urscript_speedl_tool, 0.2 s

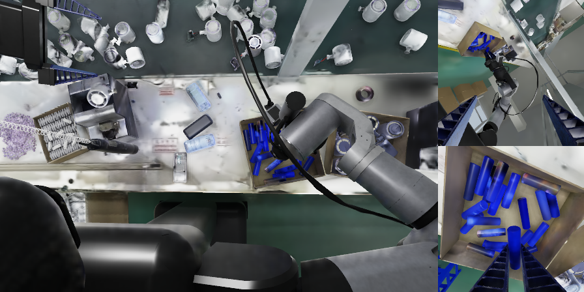R 157 758 71, 0 100 0, 82 0 57, 19. L -263 447 232, 87 49 -3, 31 -51 80, 103. Camera 855, -6 99 10, 100 6 0

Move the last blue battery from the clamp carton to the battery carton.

speedl(in_tool([0.004, 0.001, -0.001, 0.01, 0.00, 0.00]), a=5) # right
rq_move(255) # right
speedl(in_tool([0.000, 0.000, 0.000, 0.00, 0.00, 0.00]), a=5) # left
rq_move(0) # left
